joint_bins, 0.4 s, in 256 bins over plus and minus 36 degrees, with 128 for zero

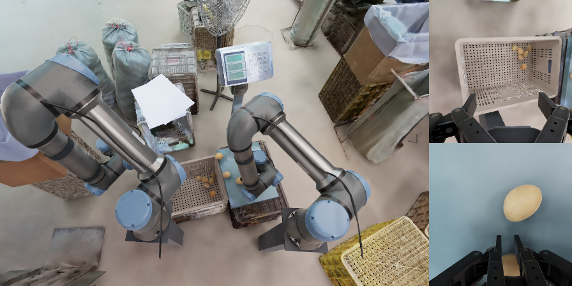R joints -46 -172 -123 27 93 114, 341 -142 372, -2 5 -100, -94 -33 0, 20. L joints -32 -132 -147 -3 77 42, 304 430 589, 8 -29 -95, 26 -92 30, 87. Camera -138 46 1708, 47 2 -88, 5 -100 1

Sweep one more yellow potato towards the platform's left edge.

138 126 131 128 128 138 58 128 128 128 128 128 128 254
